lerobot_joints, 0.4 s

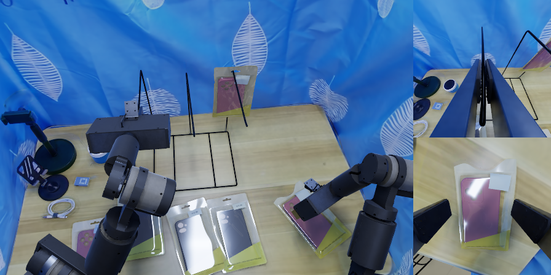R joints -66 96 101 -111 -3 125 -42, 423 -284 58, 18 11 -98, 53 -85 0, 85. L joints 27 113 113 80 -157 93 -27, 566 161 292, 87 6 -49, 7 -100 0, 4. Camera 78 4 867, 58 -1 -81, -1 -100 0
{"right_j1.pos": -65.6, "right_j2.pos": 96.3, "right_j3.pos": 100.6, "right_j4.pos": -110.8, "right_j5.pos": -3.0, "right_j6.pos": 124.8, "right_j7.pos": -42.0, "right_grip.pos": 99, "left_j1.pos": 27.1, "left_j2.pos": 112.5, "left_j3.pos": 113.1, "left_j4.pos": 80.1, "left_j5.pos": -157.2, "left_j6.pos": 93.0, "left_j7.pos": -26.7, "left_grip.pos": 5}

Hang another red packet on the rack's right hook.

{"right_j1.pos": -67.6, "right_j2.pos": 94.3, "right_j3.pos": 98.4, "right_j4.pos": -108.4, "right_j5.pos": 0.0, "right_j6.pos": 120.8, "right_j7.pos": -38.2, "right_grip.pos": 100, "left_j1.pos": 27.1, "left_j2.pos": 112.5, "left_j3.pos": 113.1, "left_j4.pos": 80.1, "left_j5.pos": -157.2, "left_j6.pos": 93.0, "left_j7.pos": -26.7, "left_grip.pos": 0}
